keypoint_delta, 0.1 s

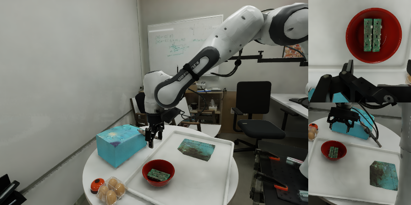R -9 387 642, -1 100 0, -49 -1 -87, 88. Camera 590, -1 27 96, 100 5 0

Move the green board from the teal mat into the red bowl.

R512498496501499498505500506
